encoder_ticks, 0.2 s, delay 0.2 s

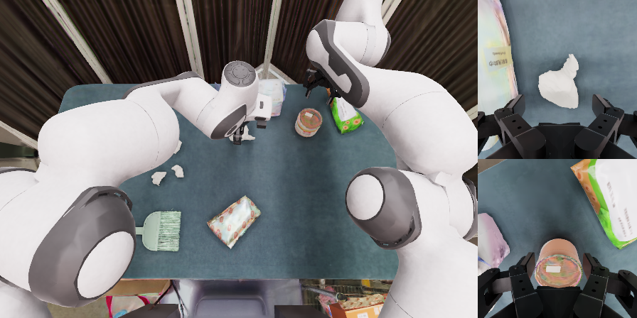R joints -17 61 26 -51 -19 99 -22, 743 -298 113, -16 6 -98, -36 -93 0, 60. L joints -7 40 -20 -98 26 142 9, 646 -32 73, 15 0 -99, -98 9 -15, 85. Camera 221 -28 833, 38 0 -93, 1 -100 1
1852,2738,2339,1463,1830,3172,1803,60,1973,2501,1824,931,2338,3661,2156,85

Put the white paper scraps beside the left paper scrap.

1852,2738,2339,1463,1830,3172,1803,60,1950,2566,1847,964,2355,3698,2143,85
